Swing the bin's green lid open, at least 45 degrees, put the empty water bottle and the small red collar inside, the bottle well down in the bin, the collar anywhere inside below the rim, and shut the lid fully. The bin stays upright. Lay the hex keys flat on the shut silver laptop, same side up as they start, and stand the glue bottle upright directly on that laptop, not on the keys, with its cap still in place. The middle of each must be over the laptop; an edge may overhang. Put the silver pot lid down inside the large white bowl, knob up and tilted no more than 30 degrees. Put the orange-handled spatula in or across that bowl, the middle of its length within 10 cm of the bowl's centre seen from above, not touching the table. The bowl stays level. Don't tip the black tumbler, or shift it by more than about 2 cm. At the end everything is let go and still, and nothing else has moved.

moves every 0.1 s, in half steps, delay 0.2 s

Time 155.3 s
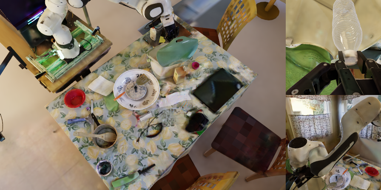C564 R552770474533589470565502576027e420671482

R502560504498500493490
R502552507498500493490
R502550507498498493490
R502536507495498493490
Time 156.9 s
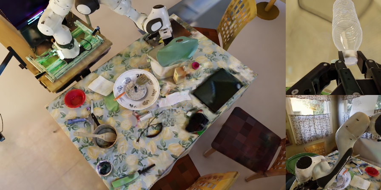C564 R552794474533589470565502576027e428680482

R506502505498500493490
R506502505497500495490
R503502505
R503500505
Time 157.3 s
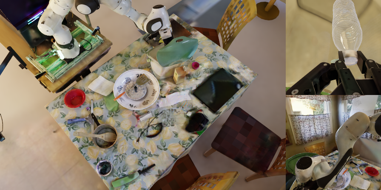C564 R552794474534589469565501576027e429680482

hold
hold
hold
hold
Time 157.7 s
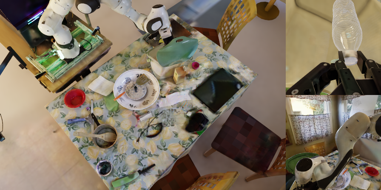C564 R553794475535588468565501576027e429680483

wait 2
R497500500500498500521
R497500500500498500521
R497500500500500500521
R497502500500500500514
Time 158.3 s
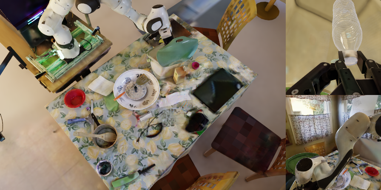C564 R553794475536588468565501576027e429680483

R497502500500500500505
hold
hold
hold
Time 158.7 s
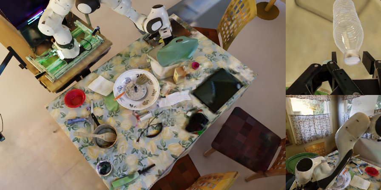C564 R553794475536588468565501576048e429680483

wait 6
R490478505
R483458514
R471426522497498503500
R459400530495494506500
R450382528487486515500
R445374522481478526500
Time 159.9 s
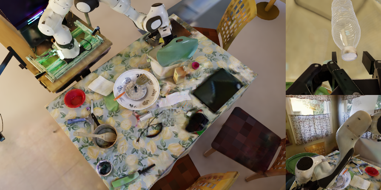C564 R553792476537587469564500577048e428679483

R446378514476474532500
R447384510473470535500
R454390505473468535500
R459394502475468536500
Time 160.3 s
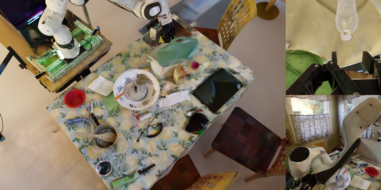C564 R549774479534587464558511581048e420670486

R467392498475468536500
R475390495473468535500
R482386490473468535500
R485386487473468535500
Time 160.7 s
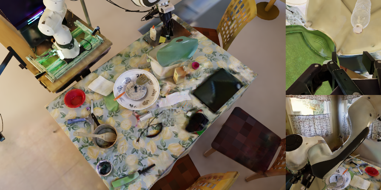C564 R544758479528585455542531585048e414664488

R490392478474468533500
R496400471473466532500
R504412461473466532500
R510422454473466532500
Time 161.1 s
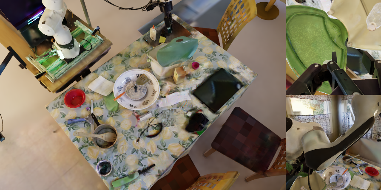C564 R542740475524581446520550584048e411662490

R515432448472466534500
R521438442472466534500
R521456450478472529500
R521472460485478524500
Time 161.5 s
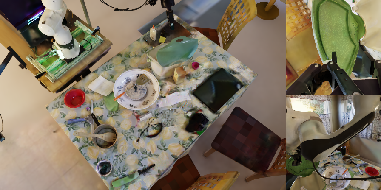C564 R543728468524575438499563577048e410661490

R519484471490484521500
R517488477493488518500
R514490480493490515500
R514488480493492515500
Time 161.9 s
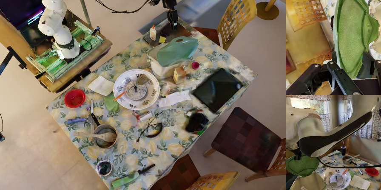C564 R545724463524572435486569571048e411662490

R514488480494492513500
R511490483495492512500
R510494488498494512500
R508496491499496510500
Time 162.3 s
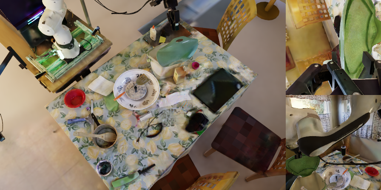C564 R546722460524570433480571567048e412663489

R507496495501498508500
R507496495499498507500
R505498497499500507500
R505498497499500507500
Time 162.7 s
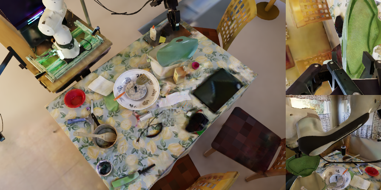C564 R546722459524570433478572566048e412663489

R507498498
R506500502
R503500505
R502500504
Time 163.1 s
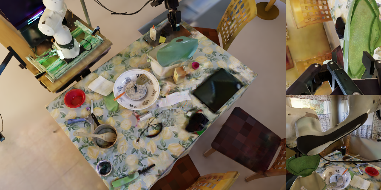C564 R547721458522570432476572566048e413664489

hold
hold
hold
hold
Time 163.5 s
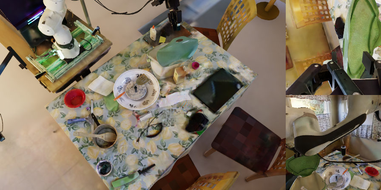C564 R548721459522570432476571566048e414664489

hold
R503520481
R510540464
R514552452
R520558449
R521546460500496497490
R516534475498496496490
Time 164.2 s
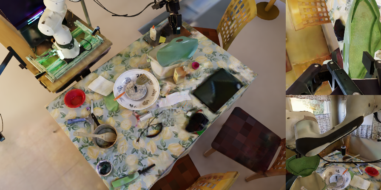C564 R548726454520571432476570567048e416666487

R509522502498496496486
R501514524497496495494
R492514540495496493491
R486514551494498492500
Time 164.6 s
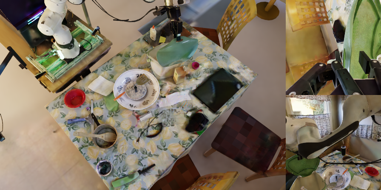C564 R549732451520571433475570567034e418668486

R476520566492498491500
R465522575491500492500
R457528582488500492500
R450532584488502492500
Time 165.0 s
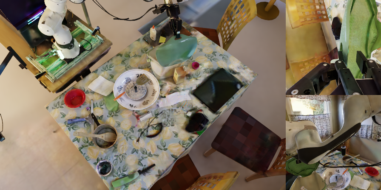C564 R550734458522570432475572565028e418667488

R448536580488502492500
R450540575488502492500
R450542568485502493500
R451544564485502493500
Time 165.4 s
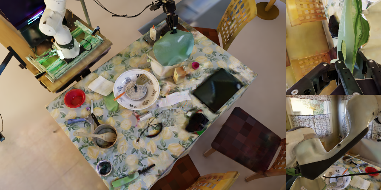C564 R546739472523567429476575562028e417666492

R456550562484502491500
R460554560485502490500
R465564554483502489500
R469572549482500490500
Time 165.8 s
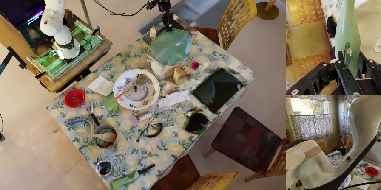C564 R541747483524562425477578557028e417667497

R474578541484500491500
R477584536485500490500
R481586529486502491508
R483586523486502491508
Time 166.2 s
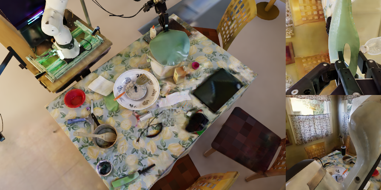C564 R537757491526556421479583552028e420670501

R487588515485500490514
R491588508485500490507
R494586500485500490513
R498582496485500490507
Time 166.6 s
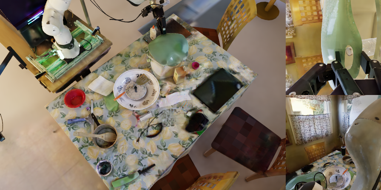C564 R535771496526551418480586547040e425676504

R503572490488500490512
R508564488488500490506
R512552486489502491511
R512546486489500491506
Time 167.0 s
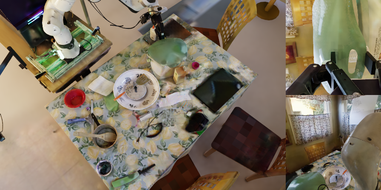C564 R533785496528546416481589542054e430682507

R508528499492500491513
R502514513494500492507
R495486537496500492506
R488466558498500493500
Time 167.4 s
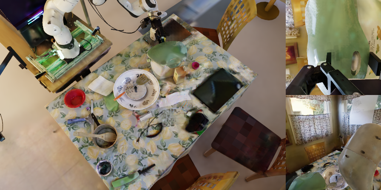C564 R534792494528543414482590539064e433688508

R480444567498500493508
R473428566500502494508
R471408559500502497516
R469394552501502498510
